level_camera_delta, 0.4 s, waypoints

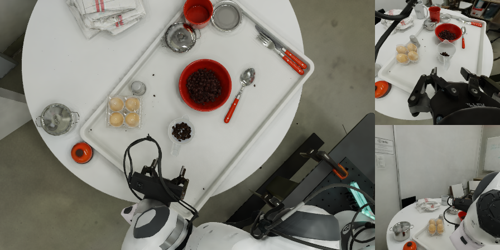R -50 1277 -66, 22 71 67, 96 -1 -30, 71. Camera 1393, 0 100 4, 100 0 0

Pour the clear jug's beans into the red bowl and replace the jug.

R510524524500502501481
